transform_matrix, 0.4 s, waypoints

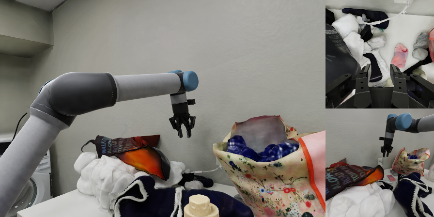R 779 100 308, 17 0 -99, 18 -98 3, 36. Camera 31 -507 444, 71 71 -1, 70 -71 -6
matrix: 0.970 0.175 0.169 0.779 0.178 -0.984 0.001 0.100 0.166 0.029 -0.986 0.308; gripper: 0.036

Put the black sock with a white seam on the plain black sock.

matrix: 0.929 0.366 0.054 0.746 0.362 -0.929 0.080 0.080 0.080 -0.055 -0.995 0.165
